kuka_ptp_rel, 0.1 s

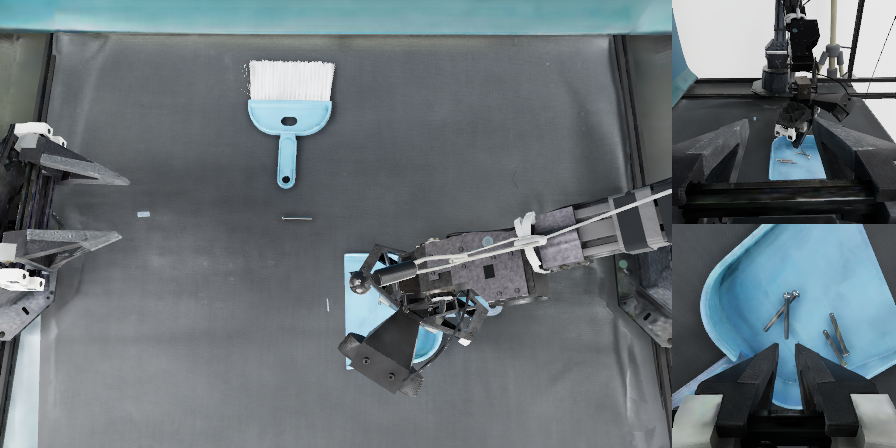R joints 8 15 24 2 50 -53, -46 -100 36, 0 1 -100, 52 86 1, 11. L joints 1 -63 75 6 -12 -7, -1 206 287, 0 -100 2, -100 0 1, 48. Camera -171 -11 815, 28 1 -96, 1 -100 -1

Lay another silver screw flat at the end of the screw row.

R: PTP_REL {A1 0.02, A2 0.40, A3 -0.04, A4 0.01, A5 -0.35, A6 0.01}
R: GRIP(9.6)
L: GRIP(48.3)
